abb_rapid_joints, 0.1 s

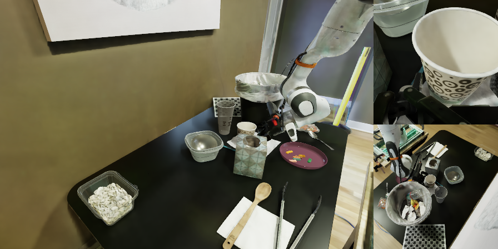R joints -38 42 7 -124 108 133 13, 550 -151 52, 72 42 -55, 50 -86 0, 85. Camera 203 603 545, 63 -63 -46, -72 -70 -3
MoveAbsJ [-37.9,42.2,7.4,-124.3,108.1,133.1,12.9], vmax, fine, tool0;
g_MoveTo 84.6;

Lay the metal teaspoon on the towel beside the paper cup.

MoveAbsJ [-39.0,40.8,6.4,-126.2,106.7,131.7,12.7], vmax, fine, tool0;
